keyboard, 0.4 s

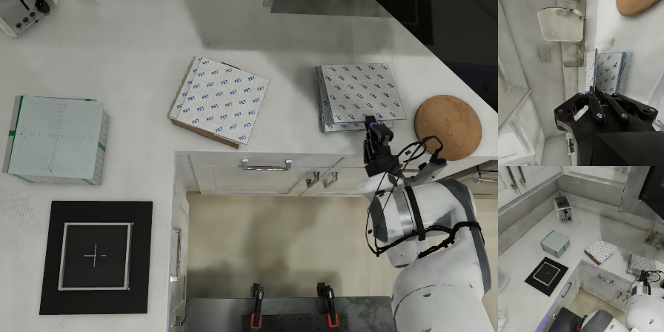R 348 887 327, -7 25 97, 1 97 -25, 5. Camera 990, 6 97 23, 100 -6 0

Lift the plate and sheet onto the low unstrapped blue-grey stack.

> x5
